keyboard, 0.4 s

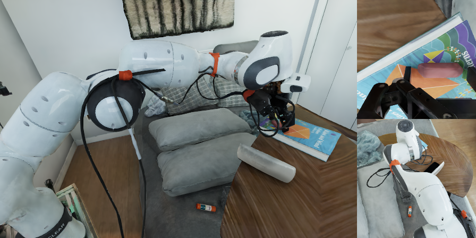R 365 386 561, 30 95 8, -14 -4 99, 78. Camera 404, -3 51 86, 100 6 0

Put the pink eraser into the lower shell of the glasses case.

> f1 x54
